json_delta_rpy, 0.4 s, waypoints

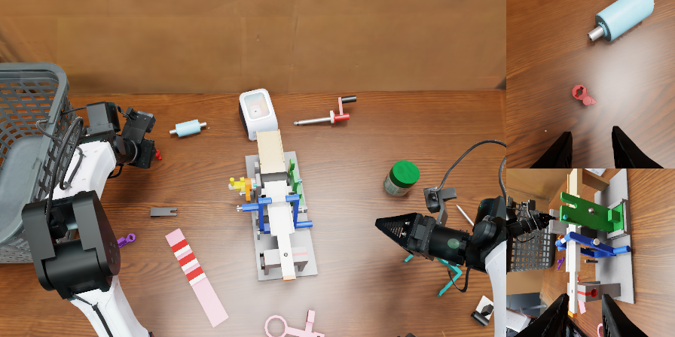R 249 -220 200, 47 75 -46, 3 -54 -84, 26. L 502 313 88, 50 -14 -86, -28 -96 0, 30. Camera 20 36 866, 48 0 -88, -2 -100 -1

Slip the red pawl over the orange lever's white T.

{"right": {"position": {"x": 0.2, "y": 0.0, "z": 0.0}, "rotation": {"roll": 0.0, "pitch": -0.1, "yaw": 0.0}}, "left": {"position": {"x": -2.1, "y": 3.0, "z": -10.7}, "rotation": {"roll": 0.6, "pitch": 1.6, "yaw": 0.6}}}
